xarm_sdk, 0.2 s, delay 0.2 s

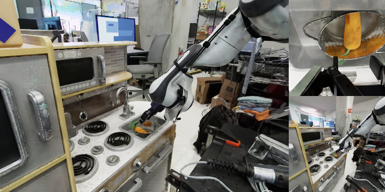R 717 -193 37, 56 9 -83, -9 99 5, 57. Camera 223 403 474, 60 -71 -36, -76 -65 3
arm.set_servo_cartesian([717.1, -192.6, 37.2, 176.6, 34.2, -176.5])
arm.set_gripper_position(545)

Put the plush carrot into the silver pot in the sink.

arm.set_servo_cartesian([672.4, -192.0, 100.5, 177.0, 23.4, -176.1])
arm.set_gripper_position(846)
